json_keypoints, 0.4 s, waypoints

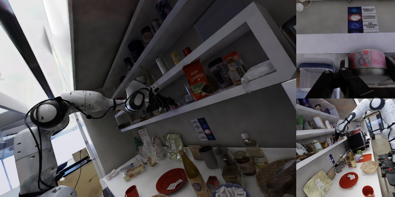R 737 -57 512, 70 -4 -71, 5 100 -1, 60. Camera 141 -663 557, 58 81 10, 76 -49 -43
{"arm": {"points": [652.5, -52.4, 597.4, 734.6, -97.1, 512.2, 738.7, -17.1, 511.8]}}

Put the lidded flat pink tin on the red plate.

{"arm": {"points": [600.6, -23.8, 609.9, 677.3, -65.1, 524.8, 687.5, -25.5, 524.6]}}
